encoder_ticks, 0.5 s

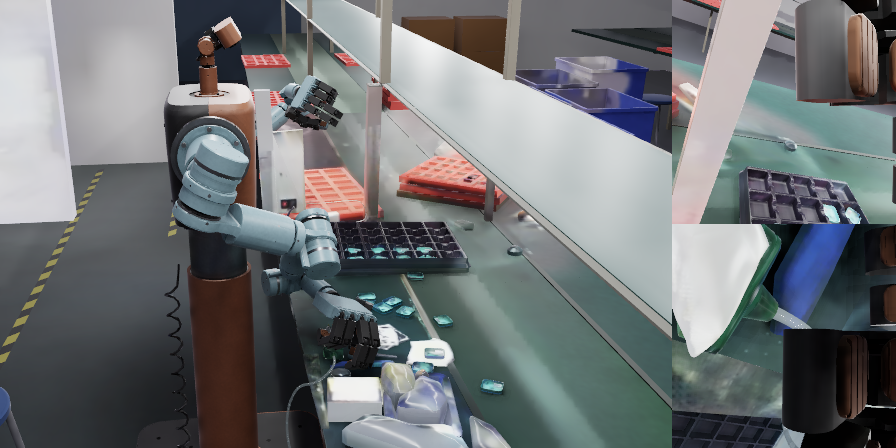R joints 155 -112 -61 69 81 -128 -22, 281 -343 13, -20 -19 -96, 6 98 -21, 38, tips -72 -74 107, -78 -121 115, -58 -137 114, -14 -81 62, 5 -92 53. L joints -86 -27 -134 76 -157 -109 -64, 344 493 348, 78 0 -63, 34 -84 42, 59, tips -74 72 109, -83 142 115, -60 152 113, -12 83 61, 8 92 53. Camera 40 -1768 853, 13 93 -34, 99 -14 0
3808,777,1354,2838,2965,592,1796,38,-72,-74,107,-78,-121,115,-58,-137,114,-14,-81,62,5,-92,53,1066,1737,520,2917,258,811,1317,59,-74,72,109,-83,142,115,-60,152,113,-12,83,61,8,92,53

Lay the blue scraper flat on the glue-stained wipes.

3799,783,1343,2829,2954,605,1793,14,-68,-79,102,-74,-111,111,-49,-116,106,-14,-81,62,5,-92,53,1066,1737,520,2917,258,811,1317,60,-74,73,109,-83,141,115,-60,152,113,-12,83,61,8,92,53
